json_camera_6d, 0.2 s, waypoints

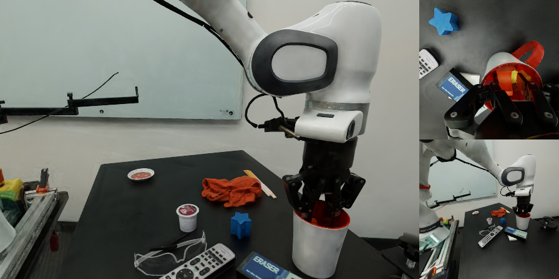R 192 149 415, -2 96 27, 99 -1 11, 38. Camera 346, 0 -96 -28
{"arm": {"position": [0.192, 0.149, 0.415], "rotation": [-0.110, -0.270, 0.956, 0.994, -0.014, 0.110], "gripper": 0.038}}

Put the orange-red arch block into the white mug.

{"arm": {"position": [0.194, 0.151, 0.417], "rotation": [-0.124, -0.275, 0.953, 0.992, -0.037, 0.118], "gripper": 0.044}}
